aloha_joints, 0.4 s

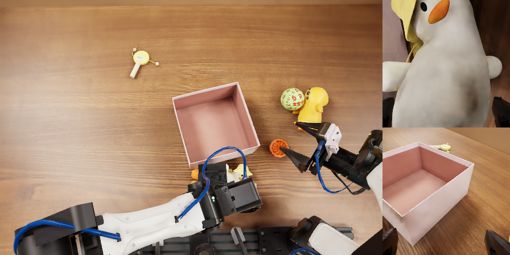R joints -36 77 31 -39 -73 -87, 246 -229 130, 58 76 -30, 80 -60 3, 76. L joints -72 94 51 -31 -19 18, 146 -39 46, 38 -15 -92, -93 -5 -37, 85. Camera 64 29 785, 31 -1 -95, -2 -100 1
[-1.264, 1.644, 0.890, -0.549, -0.332, 0.321, 0.89, -0.629, 1.343, 0.549, -0.682, -1.270, -1.522, 0.80]

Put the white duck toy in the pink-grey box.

[-1.242, 1.665, 0.884, -0.521, -0.307, 0.331, 0.90, -0.629, 1.343, 0.549, -0.682, -1.272, -1.520, 0.80]
